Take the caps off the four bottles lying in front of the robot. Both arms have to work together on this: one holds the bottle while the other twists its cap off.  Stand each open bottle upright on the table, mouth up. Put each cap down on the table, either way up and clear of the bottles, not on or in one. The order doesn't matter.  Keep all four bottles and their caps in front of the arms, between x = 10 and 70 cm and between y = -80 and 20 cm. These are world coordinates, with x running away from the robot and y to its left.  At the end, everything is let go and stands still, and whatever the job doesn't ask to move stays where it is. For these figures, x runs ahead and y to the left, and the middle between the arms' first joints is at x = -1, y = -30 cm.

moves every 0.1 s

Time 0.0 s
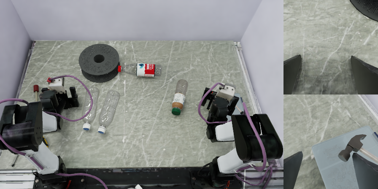C558 R599720381538525589593494463088 L423728388499539592600495503088

R500491500 L500491500
R500482500 L500482500
R490469501496499502500 L505464499500503503500
R481458505493499504500 L509447500501506507500
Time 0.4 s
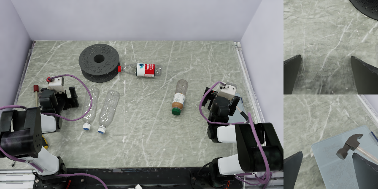C558 R598716381537527589593494463088 L423724386500541591600495502088

R468469508487499506500 L518445498500510511500
R460489503481499507500 L526454494498513514500
R464515495475501506500 L526473489494513514500
R466522490473502506493 L525480485493512515500
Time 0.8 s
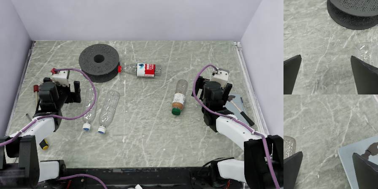C558 R584708384528540587595497470088 L432709385508539592599506489088

R466515493476503506493 L524476486494512516500
R467506496480504505495 L523470489497511516500
R464502497481503506500 L523464490499512516500
R468502496482504505500 L520467491499511515500
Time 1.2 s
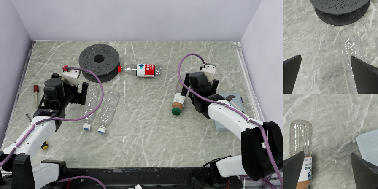C558 R572711385524559577596497473082 L441701381515543589595518476088

R471501496483503505500 L518471490499510515500
R479500496487503503500 L512477493500507512500
R482500495489502503500 L509480494500506510500
R483499496490502504500 L506481496501505509500
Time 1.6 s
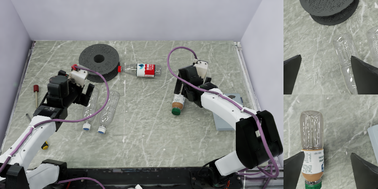C558 R565712384523570568596496472082 L446697378518547586591526467088

R482498499491501504500 L507478497502505508500
R483496501493501504500 L508476499503505507500
R485496500494500503500 L506476500504505506500
R486496499495500503500 L505478500504504505500
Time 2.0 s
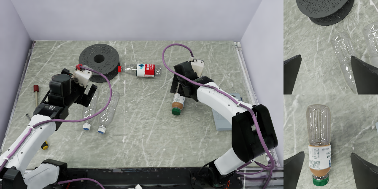C558 R561713384520575563596497472082 L448695377520549585587531462088

R489495500497500502500 L503481501504503504500
R489494501497500502500 L505480501504503504500
R489494502496500502500 L505478502504504504500
R488493503496500503500 L506477502504504504500
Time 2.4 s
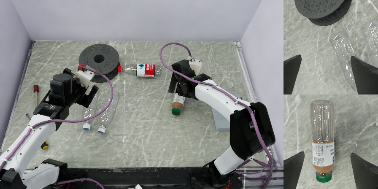C558 R558713384519578559596497473082 L449693376521550584585534459088

R491494503497500502500 L504479502504503503500
R494494501 L503482502504502502500
R495494501 L501485502504501502500
R496494502 L501484503505500501500
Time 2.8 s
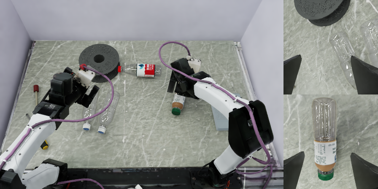C558 R557713383518580557596498473082 L450693376522550584583535457088

R495493503 L501484503505500501500
R495493503 L501484504505500501500
R496494503 L500485504504500501500
R498496502 L500488503503500500500
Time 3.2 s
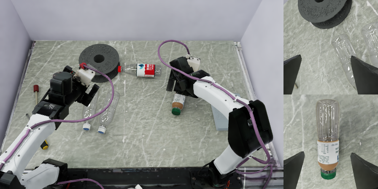C558 R556711384517580558596499473082 L450689377521548585583537458088

L500494502
hold
hold
hold
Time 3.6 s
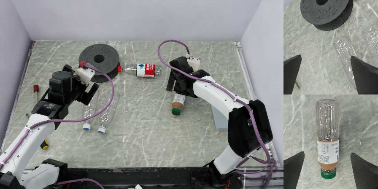C558 R556712384517580557596498473082 L450688377521547586583537459088

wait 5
R500507500
R499515499
R499530499
R500545498
R502540497
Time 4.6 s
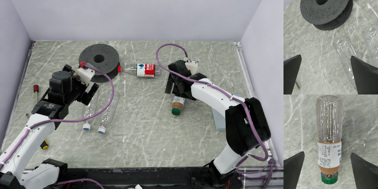C558 R555719383517581557596498474082 L450688377521547586583537459088

R502535499
R501527503503501501500
R501524502504501501500
R502525499
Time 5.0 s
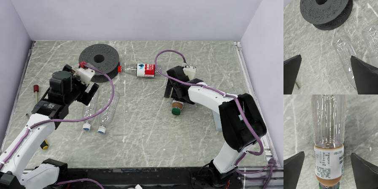C558 R555726384517580557596498473082 L450689377521547586583537459088

R503517499
R502510500
R503507499501501500490
R504508497500501499490
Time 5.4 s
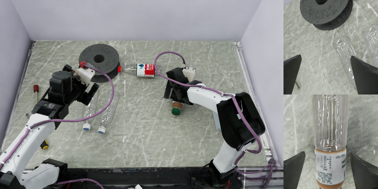C558 R555728385517580558596499473076 L450689377521547586583537459088

R505509496500501499482
R505509496500500499489
R504508496500500499460
R503505497500500499467
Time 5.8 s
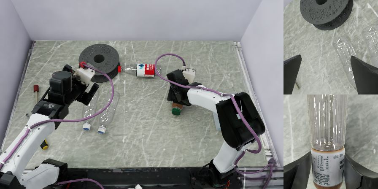C558 R555730384517580558596499473048 L450689377521547586583537459088

R502501500500500500477
R502500500500500500488
R502501499500500500488
R501501499500500500488
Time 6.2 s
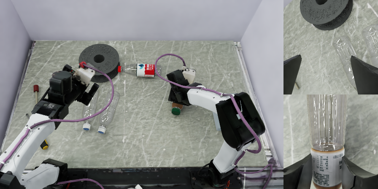C558 R555730384517579558596499473043 L450689377521547586583537459088

R501492499 L504500499500502502500
R501483499 L509501498501505504500
R497474499497503504490 L523502496501510508500
R493465499495506509490 L536502495502514512500
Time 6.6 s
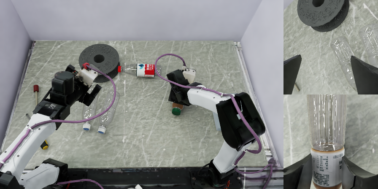C558 R555729383518580557596498472043 L455689376525548584579540454088

R484461501494509514490 L544503494502515515500
R478463502493511518490 L543502495503515515500
R480471499493510517490 L532500497504510513500
R480477496491511517490 L530500498505510513491
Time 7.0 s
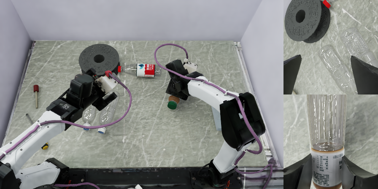C558 R550720385512584553593509464043 L469691374534551579564549441087

R480483495489512517490 L532499498506510513491
R480485496489511516490 L533497498506510512493
R479484497489511516490 L536496499507511511500
R479484495488512516490 L537495499508511510500
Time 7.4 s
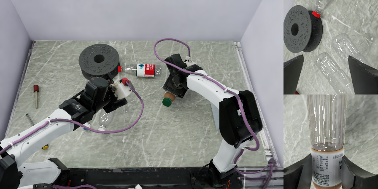C558 R545717385507589546587517454043 L481692371538553576549558435079

R479483496489512516490 L536495500508510510500
R479482496488512516490 L539495499508511510500
R480482495487513516490 L540494499508511510500
R481483496487512515490 L538494499508511509500
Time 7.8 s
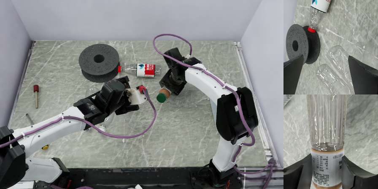C558 R539714386500592538579523443043 L494693370543554572533565431079

R483483495488512514490 L539494498508512509500
R484485494488511513490 L540495498509512509500
R486485494489510511490 L538495498509511508500
R488486495490508510490 L541496498509512508500
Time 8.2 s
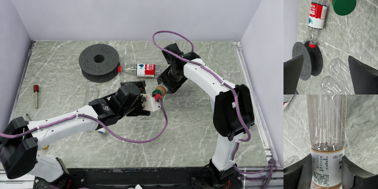C558 R535712386495595531571525434043 L507693368548555569517571431079

R491488495491507508490 L539496499509512508500
R494489495492505507490 L538495500509512508500
R495490495494504506490 L532499504508509506500
R496490496496503505490 L524501508507507504500
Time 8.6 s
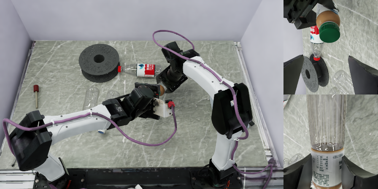C558 R534711385493596527567525430043 L518694367551555565503575434079

R497490497497502505490 L518503511505504502500
R497490497497501504490 L515502510505503501500
R497490497497501504490 L514499509504503500500
R498491498498501503490 L511497507504502499500
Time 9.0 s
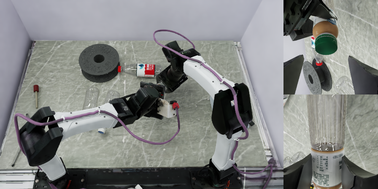C558 R533710385491596525565525429043 L522696370551556565499577436079

R498494499 L509497506503502498500
R500497498 L509498506502501498500
L509500507
L510501508
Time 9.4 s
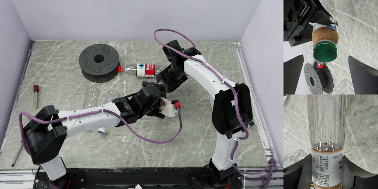C558 R533709384490597524565524428043 L524697371552555566498577436079

R500499502 L507501506
R500499502 L505499504
R500499502 L503497503
L503496503
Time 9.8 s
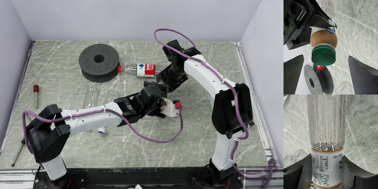C558 R533709384490597524565524428043 L525698372552555566498577437079

L503496503
L502497503
L501498502
hold
